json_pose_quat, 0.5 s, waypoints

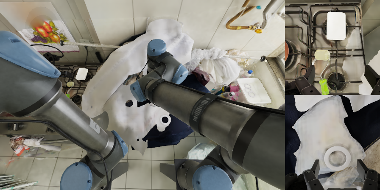R 474 -53 250, 3 -3 -100, 0 100 -3, 70. L 564 544 210, 37 0 -93, -1 -100 0, 88. Camera 68 -1 901, 47 2 -88, 2 -100 -1
{"right": {"position": [0.474, -0.053, 0.250], "rotation": [0.017, 0.001, 1.000, -0.017], "gripper": 0.070}, "left": {"position": [0.564, 0.544, 0.210], "rotation": [0.000, 0.982, -0.006, 0.191], "gripper": 0.088}}

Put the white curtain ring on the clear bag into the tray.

{"right": {"position": [0.474, -0.054, 0.229], "rotation": [0.016, 0.002, 1.000, -0.016], "gripper": 0.069}}
